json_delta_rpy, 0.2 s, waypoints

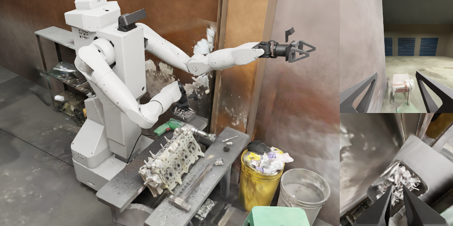R 295 311 79, 10 39 -92, 61 -75 -25, 24. L 995 178 716, 98 -5 21, -5 -100 0, 89. Camera 1230 -1278 1305, -46 68 -56, 83 56 0

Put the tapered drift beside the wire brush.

{"right": {"position": {"x": 0.0, "y": -0.2, "z": -0.1}, "grip": 0.26}, "left": {"position": {"x": 0.0, "y": 0.0, "z": -0.1}}}
